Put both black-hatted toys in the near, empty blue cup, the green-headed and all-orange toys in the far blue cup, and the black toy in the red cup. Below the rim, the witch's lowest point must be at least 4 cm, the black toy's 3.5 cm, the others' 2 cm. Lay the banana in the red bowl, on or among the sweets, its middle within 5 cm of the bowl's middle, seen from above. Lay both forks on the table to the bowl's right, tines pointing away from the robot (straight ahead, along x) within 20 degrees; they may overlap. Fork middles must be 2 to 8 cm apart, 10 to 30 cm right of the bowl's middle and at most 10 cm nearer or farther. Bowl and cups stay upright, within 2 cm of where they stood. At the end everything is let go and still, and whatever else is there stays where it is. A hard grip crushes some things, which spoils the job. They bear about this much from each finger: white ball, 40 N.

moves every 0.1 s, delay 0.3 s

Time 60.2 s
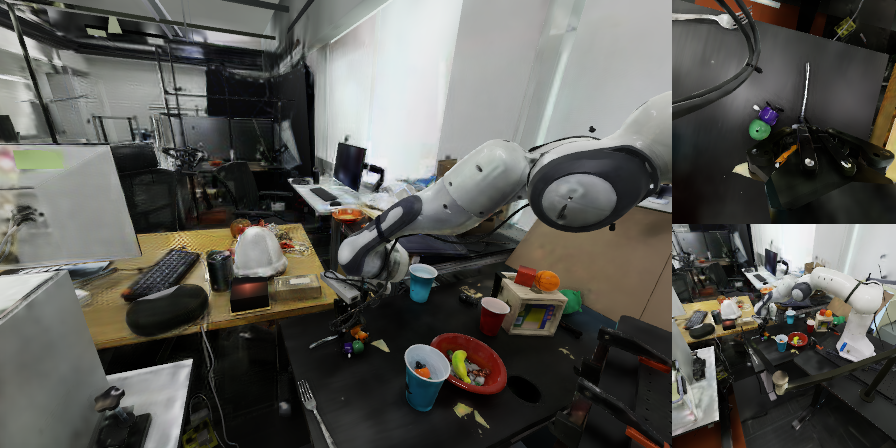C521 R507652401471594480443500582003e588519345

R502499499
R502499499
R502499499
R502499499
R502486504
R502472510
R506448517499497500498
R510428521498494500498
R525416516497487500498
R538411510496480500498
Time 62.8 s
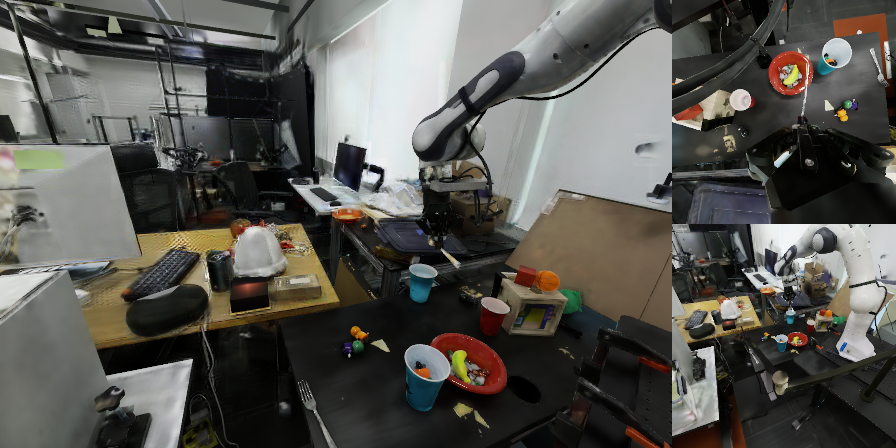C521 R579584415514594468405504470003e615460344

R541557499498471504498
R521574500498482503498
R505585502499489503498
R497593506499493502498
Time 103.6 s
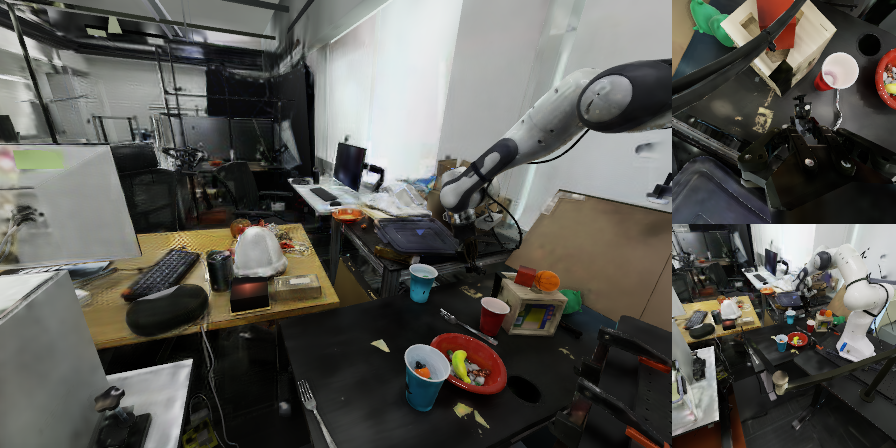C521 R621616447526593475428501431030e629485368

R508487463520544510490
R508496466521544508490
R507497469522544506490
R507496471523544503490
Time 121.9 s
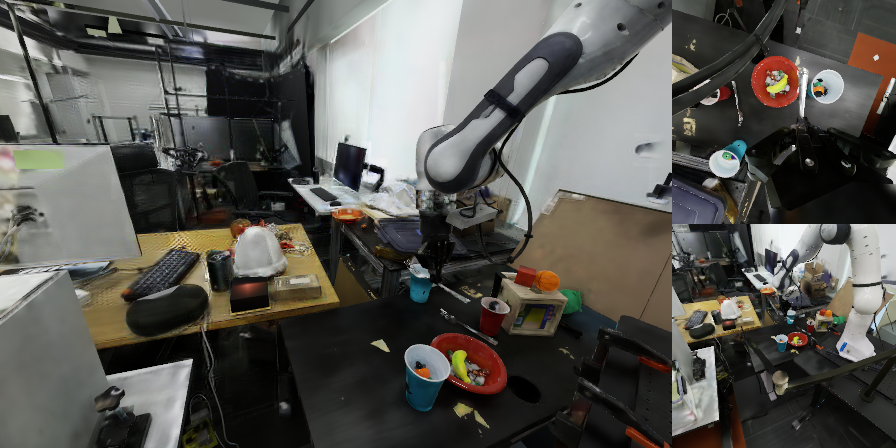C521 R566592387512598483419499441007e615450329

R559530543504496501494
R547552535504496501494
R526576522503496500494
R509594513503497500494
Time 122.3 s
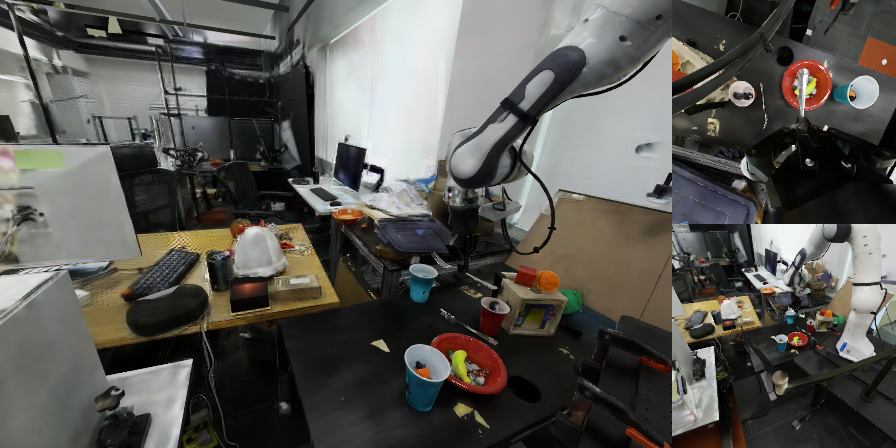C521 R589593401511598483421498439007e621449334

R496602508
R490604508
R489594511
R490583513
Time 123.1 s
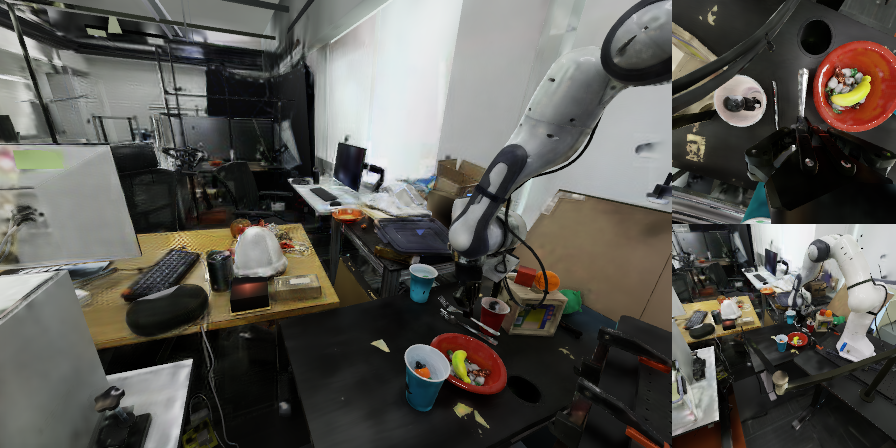C521 R601635405514598485423501436007e612474354

R490527510502501504494
R490524509502501504494
R491518508502500504494
R491514507502500504494
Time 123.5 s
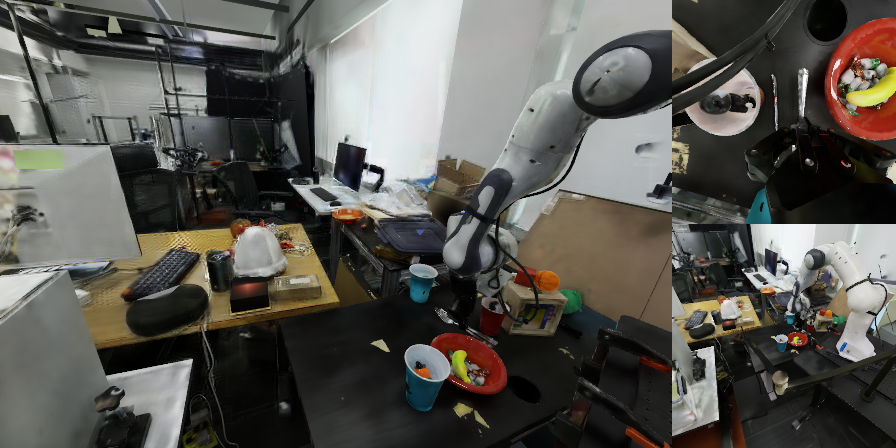C521 R601646406515598484423501436007e610483358

R491511506502501504494
R491510505502501503494
R492509505502501503494
R494509504501500503494
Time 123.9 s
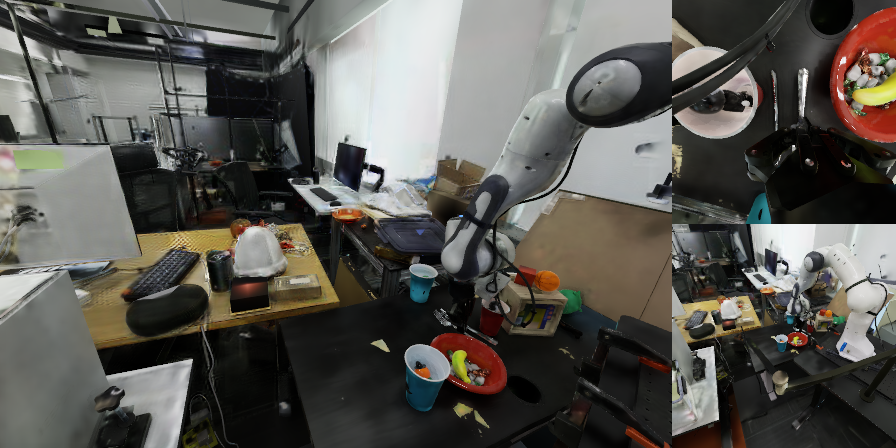C521 R601648407515598485423501436007e610486359

R497507503501500502518
R499504502501500501518
R500501501500500500517
R499499500500500500508
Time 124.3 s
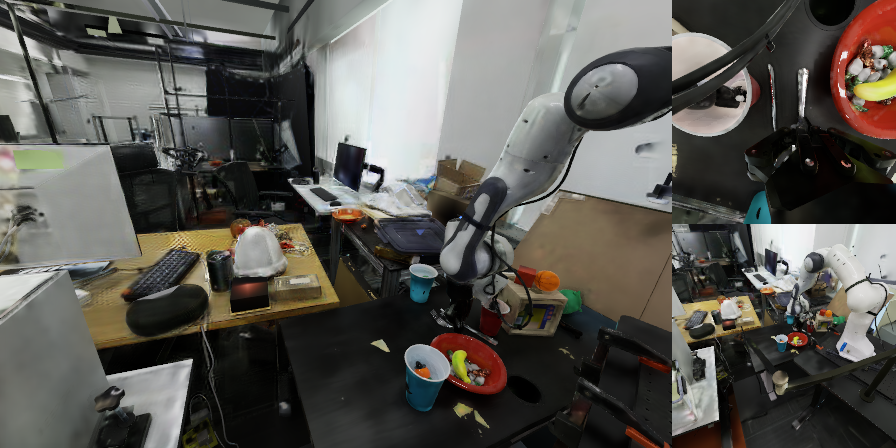C521 R599650408512598486423500436007e610487360

R499498499
R499498499
R500498498
R501498499
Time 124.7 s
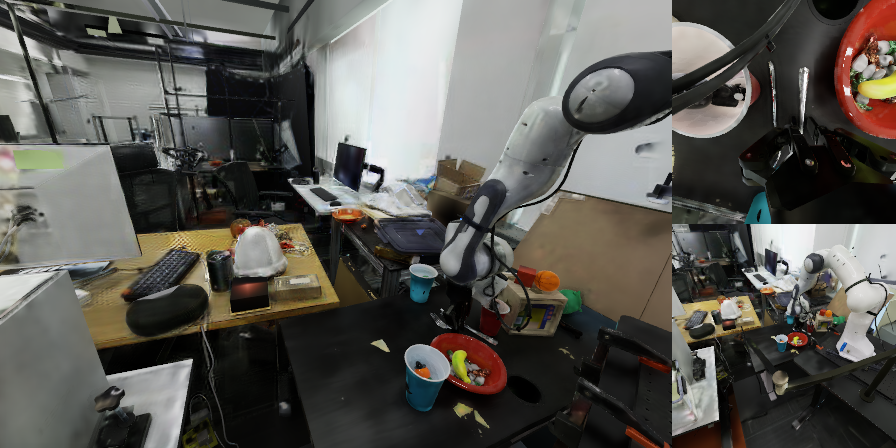C521 R598651408511598486423500436025e611488361

R501498499
R501498499
R501498499
R501498499
R501498499
R501498499
R501498499
R501488499
R501479499
R501469498
R501462497
R501459496501500500500
R500458496
R499460495502499501500
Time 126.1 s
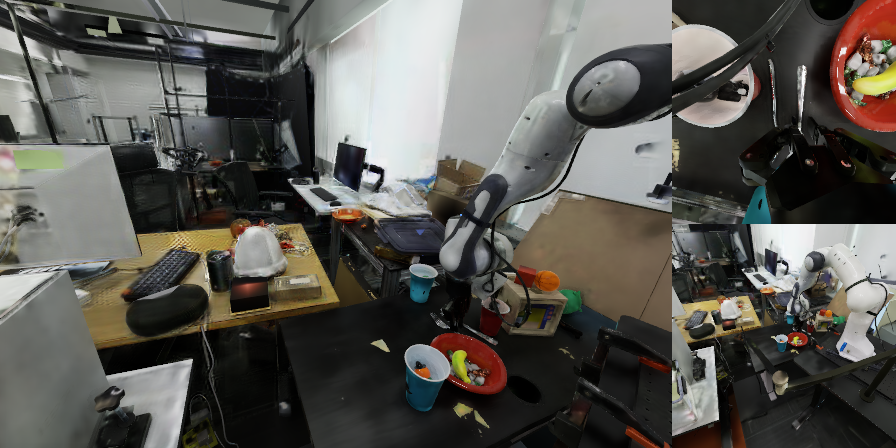C521 R597647409510599487423500436025e611485360

R498461495503499501500
R498461496503500502500
R497462497504500502500
R496462498505500503536
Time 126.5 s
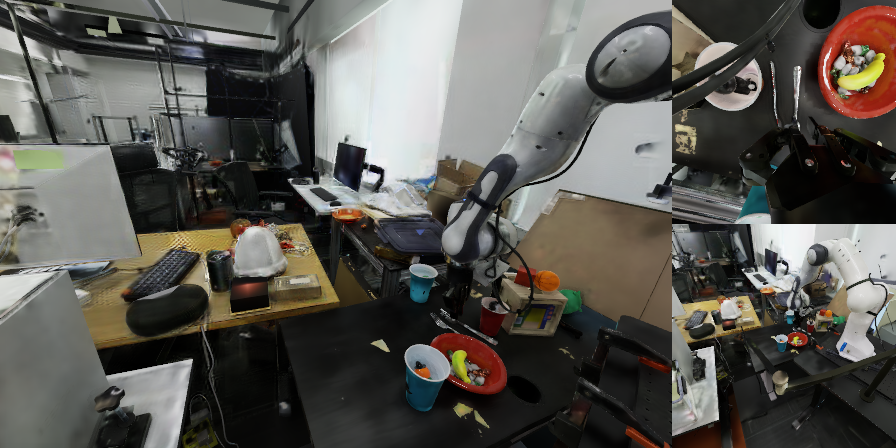C521 R596637411508599489423499436025e613477357

R495462499505500503536
R494463499506500503533
R493463500506500504523
R494467500506500503514
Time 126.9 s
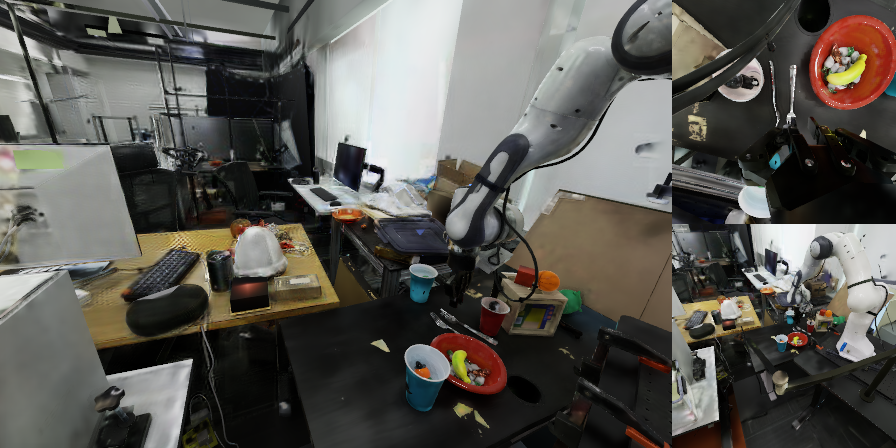C521 R593626411505600492423499436032e616469353

R495470499506500503500
R497479498504500502500
R500488497503500501500
R501494497
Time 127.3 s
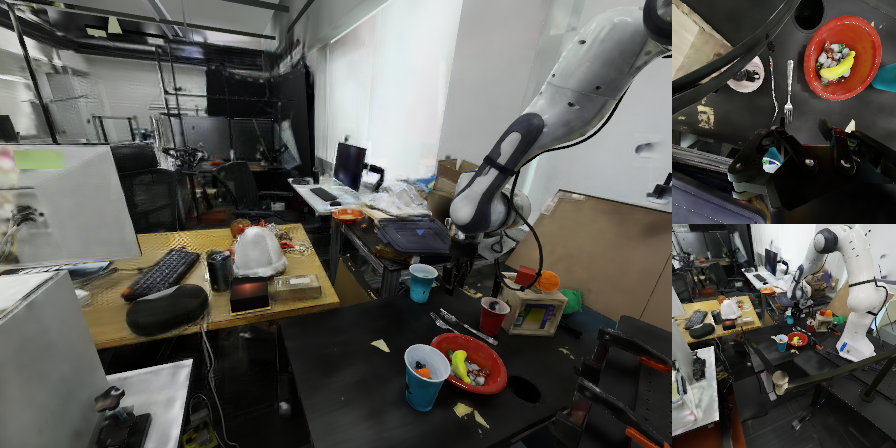C521 R591617412502600496423499436061e618462348

R502498498
hold
hold
hold
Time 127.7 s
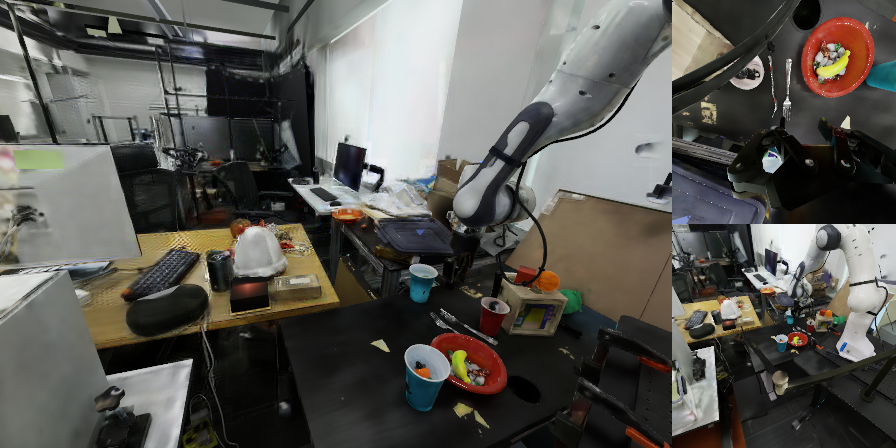C521 R590613412501600498423499436061e620459346

hold
hold
hold
hold
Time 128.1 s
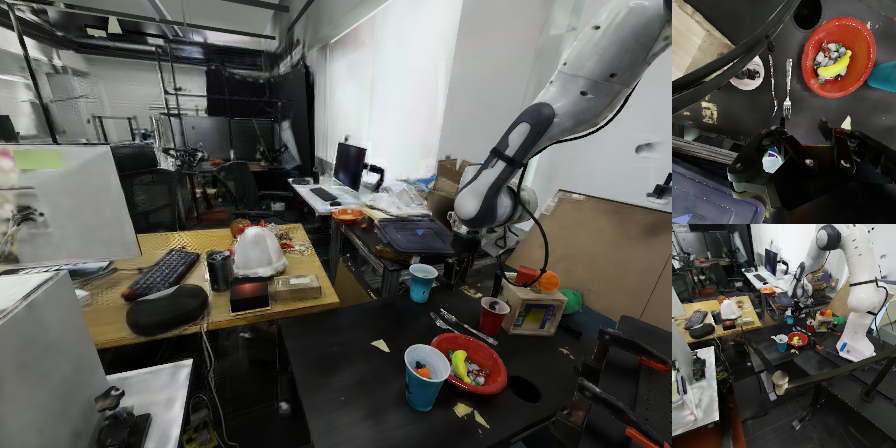C521 R590613412501600499423500436061e619459346

hold
hold
hold
hold
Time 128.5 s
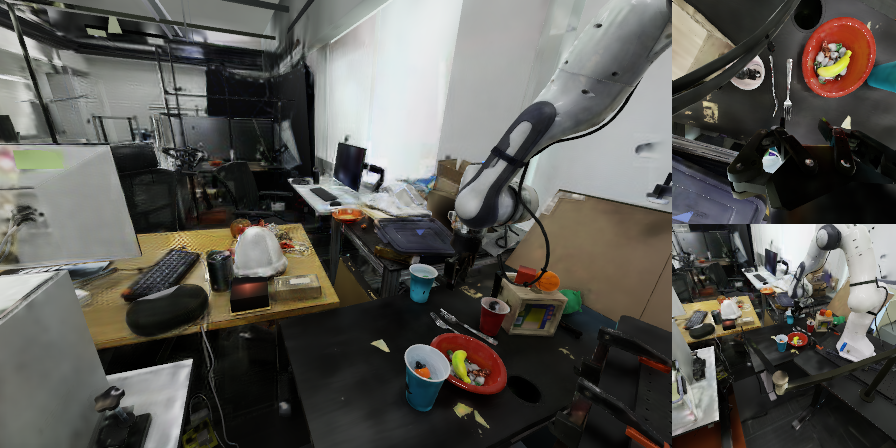C521 R590612412501600499423500436061e619458345

hold
hold
hold
hold
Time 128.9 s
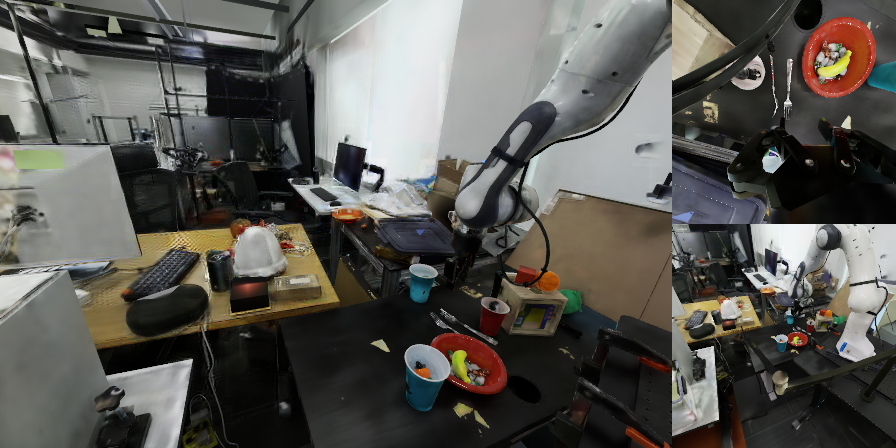C521 R591612412501600499423500436061e619458345

hold
hold
hold
hold
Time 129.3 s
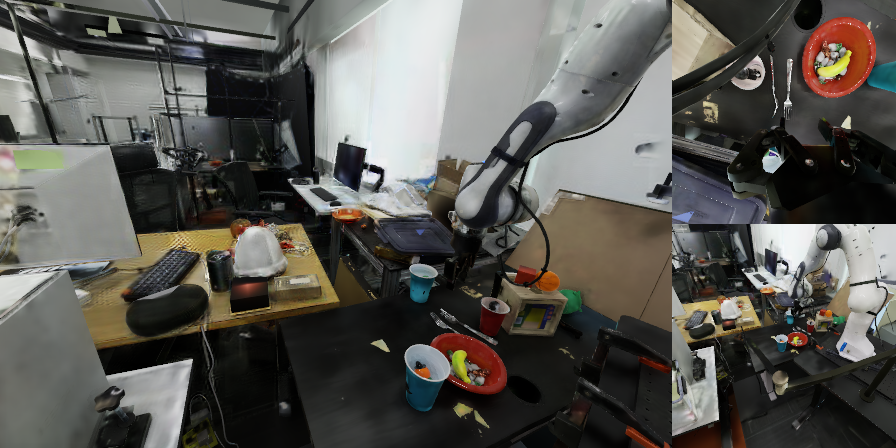C521 R591612412501600499423500436061e619458345

hold
hold
hold
hold
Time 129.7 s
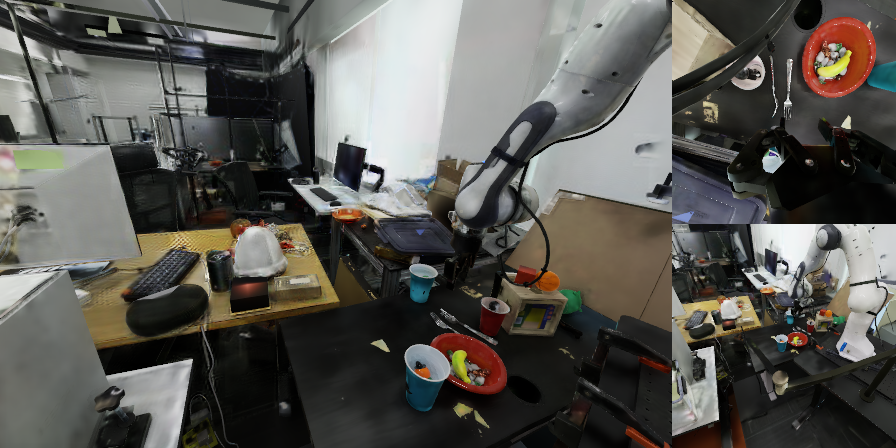C521 R591612412501600499423500436061e619458345

done
